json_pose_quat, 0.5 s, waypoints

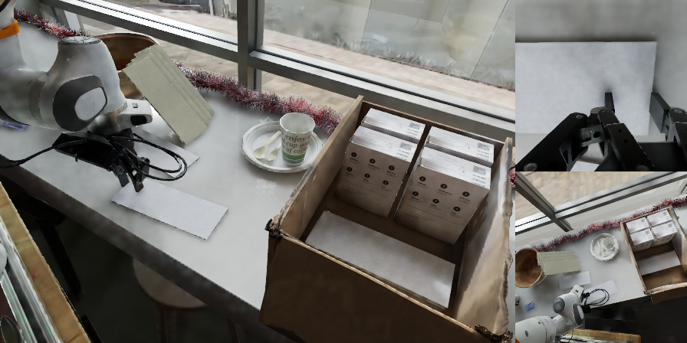R 332 84 14, 1 -6 -100, -37 93 -6, 40. Camera 134 -542 603, 52 53 -68, 73 -69 2
{"arm": {"position": [0.332, 0.084, 0.014], "rotation": [0.001, -0.188, 0.982, -0.030], "gripper": 0.040}}

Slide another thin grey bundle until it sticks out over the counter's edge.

{"arm": {"position": [0.334, 0.074, 0.014], "rotation": [0.002, -0.188, 0.982, -0.028]}}
